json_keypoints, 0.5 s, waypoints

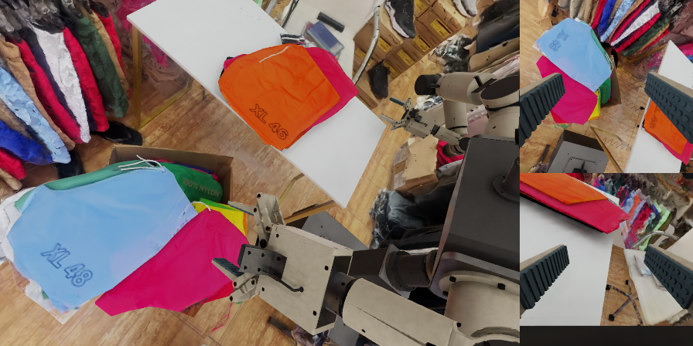R 222 -450 285, 94 1 -34, 13 -93 34, 76. L 463 388 529, 55 -10 -83, 43 -82 38, 76. Camera 516 493 914, -9 -49 -87, -75 -53 38
{"right": {"points": [109.0, -451.8, 325.1, 215.6, -405.5, 268.8, 228.4, -494.6, 300.9]}, "left": {"points": [396.9, 399.3, 628.6, 483.3, 348.4, 547.1, 442.6, 426.9, 510.9]}}

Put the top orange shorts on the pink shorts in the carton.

{"left": {"points": [468.5, 294.3, 555.7, 520.2, 194.5, 491.9, 508.9, 270.7, 435.3]}}
